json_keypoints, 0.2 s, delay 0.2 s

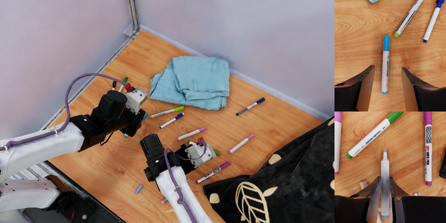R 321 32 29, 65 -32 -69, -49 -87 -6, 12. L 336 267 60, 69 -6 -72, -10 -100 -1, 46. Camera 148 2 772, 36 24 -90, 54 -84 -1
{"right": {"points": [242.3, 70.8, 111.6, 328.5, 46.3, 30.2, 313.0, 18.6, 28.3]}, "left": {"points": [253.1, 274.8, 146.5, 333.0, 234.3, 60.1, 339.5, 300.0, 60.5]}}

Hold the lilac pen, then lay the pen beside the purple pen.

{"right": {"points": [237.9, 59.8, 97.2, 319.3, 23.2, 16.3, 309.3, 5.8, 16.7]}, "left": {"points": [252.4, 274.9, 145.8, 332.3, 234.3, 59.3, 338.8, 300.5, 59.8]}}
